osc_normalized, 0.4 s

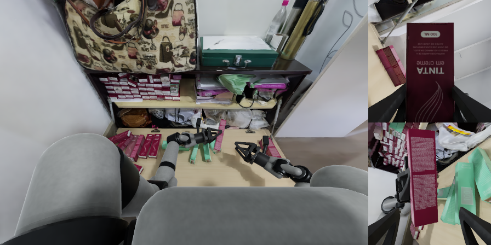R 421 -200 182, 69 72 -12, 21 -35 -91, 69. L 501 -125 185, 19 -97 13, -36 6 93, 44. Base. Camera 65 61 719, 70 0 -72, 0 -100 0

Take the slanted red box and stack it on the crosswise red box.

[-0.020, 0.055, -0.018, 0.255, -0.047, 0.005, -0.55, 0.023, -0.033, 0.029, -0.258, 0.202, 0.131, 0.13, 0.000, 0.000, 0.000]
